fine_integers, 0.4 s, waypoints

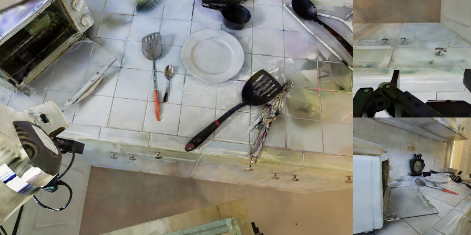R 373 206 74, 9 -4 -100, 35 94 -1, 87. Camera 150 -62 755, 33 -8 -94, -23 -97 0
37286,20553,7382,5404,29971,-350,8700

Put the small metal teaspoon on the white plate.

47443,8568,9248,5503,30537,-56,8700
